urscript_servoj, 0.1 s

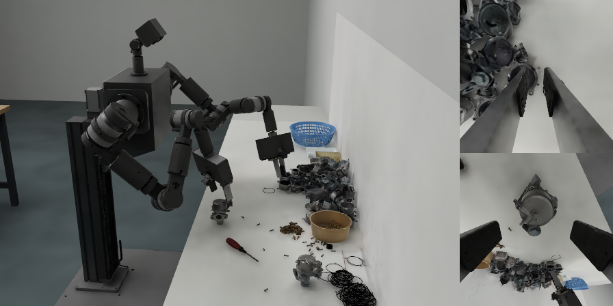R joints 136 -96 48 116 36 -130 27, 330 -196 124, 23 21 -95, -67 74 1, 86. L joints -138 -96 141 -71 -32 84 -5, 542 114 77, 25 -29 -92, -75 -67 1, 17. Camera 527 -1775 853, -10 93 -34, 99 10 0
servoj([2.3780, -1.6724, 0.8382, 2.0185, 0.6243, -2.2670, 0.4678]) # right
rq_move(0) # right
servoj([-2.4041, -1.6842, 2.4654, -1.2377, -0.5570, 1.4610, -0.0863]) # left
rq_move(205) # left

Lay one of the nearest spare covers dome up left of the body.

servoj([2.3759, -1.6680, 0.8358, 2.0154, 0.6222, -2.2658, 0.4656]) # right
servoj([-2.3954, -1.6849, 2.4718, -1.2305, -0.5482, 1.4497, -0.0861]) # left
rq_move(210) # left
